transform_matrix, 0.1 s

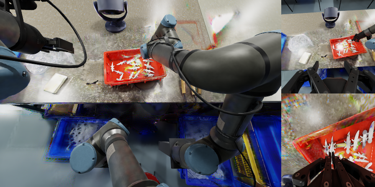R 671 -42 62, 7 29 -95, -97 22 0, 5. L 381 306 428, 50 -1 -86, -3 -100 -1, 88. Camera 80 6 753, 37 1 -93, 1 -100 0
right matrix: -0.211 -0.975 0.069 0.671 -0.929 0.222 0.295 -0.042 -0.303 -0.002 -0.953 0.062; gripper: 0.005
left matrix: 0.864 -0.032 0.502 0.381 -0.031 -0.999 -0.009 0.306 0.502 -0.008 -0.865 0.428; gripper: 0.088

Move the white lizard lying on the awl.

right matrix: -0.192 -0.979 0.068 0.675 -0.919 0.203 0.339 -0.044 -0.346 0.002 -0.938 0.049; gripper: 0.000
